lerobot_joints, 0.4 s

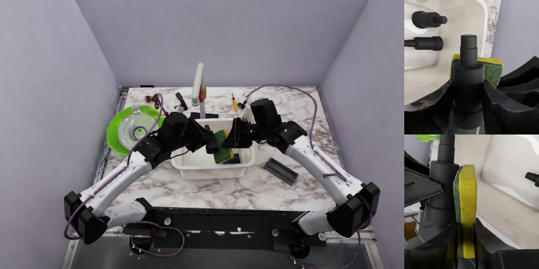R joints 37 83 81 -40 -26 33, 243 2 268, 24 76 -60, 38 -65 -66, 13. L joints -36 63 60 -28 2 -70, 262 71 271, 67 -52 -53, 19 -56 80, 37. Camera -162 30 974, 53 8 -85, 10 -99 -3
{"right_j1.pos": 37.4, "right_j2.pos": 83.4, "right_j3.pos": 81.0, "right_j4.pos": -39.8, "right_j5.pos": -26.1, "right_j6.pos": 33.2, "right_grip.pos": 14, "left_j1.pos": -36.4, "left_j2.pos": 63.4, "left_j3.pos": 60.2, "left_j4.pos": -28.3, "left_j5.pos": 2.5, "left_j6.pos": -70.0, "left_grip.pos": 40}

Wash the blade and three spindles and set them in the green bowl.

{"right_j1.pos": 34.5, "right_j2.pos": 96.9, "right_j3.pos": 96.8, "right_j4.pos": -40.8, "right_j5.pos": -29.7, "right_j6.pos": 32.4, "right_grip.pos": 0, "left_j1.pos": -36.4, "left_j2.pos": 63.4, "left_j3.pos": 60.2, "left_j4.pos": -28.3, "left_j5.pos": 2.3, "left_j6.pos": -70.0, "left_grip.pos": 0}
